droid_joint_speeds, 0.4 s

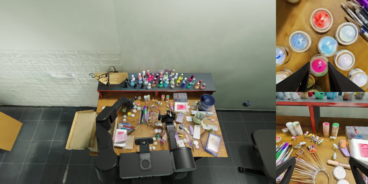R joints 4 5 -1 -104 -5 0 32, 447 -225 124, 93 1 -37, 1 -100 -1, 99. L joints 61 -12 -84 37 59 -30 -47, 571 80 25, 14 -24 -96, -87 -50 0, 33. Camera -109 28 1403, 52 -2 -85, -6 -100 -2

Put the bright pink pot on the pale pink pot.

[0.00, 0.00, 0.00, 0.00, 0.00, 0.00, 0.00, 0.01, 0.05, -0.31, 0.11, 0.55, 0.17, 0.30, -0.33, 0.80]
